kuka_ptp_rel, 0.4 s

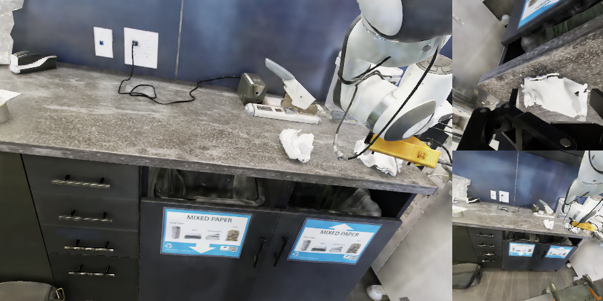R joints 41 49 -57 -123 76 169 -28, 574 -286 95, 32 -45 -83, 70 71 -12, 88. Camera 28 367 451, 81 -25 -53, -18 -97 18

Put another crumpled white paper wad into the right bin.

PTP_REL {A1 0.05, A2 0.09, A3 -0.07, A4 0.18, A5 0.68, A6 -0.10, A7 -0.69}
GRIP(88.0)
